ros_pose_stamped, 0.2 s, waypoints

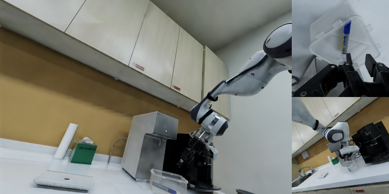R 578 -71 132, 32 43 -84, -49 84 24, 30. Camera 82 463 201, 84 -41 36, -50 -84 22
pose: {position: {x: 0.5775, y: -0.0714, z: 0.1321}, orientation: {x: -0.221, y: 0.934, z: 0.180, w: 0.214}}
gripper: {position: 0.0299}

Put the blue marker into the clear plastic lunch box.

pose: {position: {x: 0.5717, y: -0.0731, z: 0.1333}, orientation: {x: -0.219, y: 0.937, z: 0.177, w: 0.205}}
gripper: {position: 0.0294}
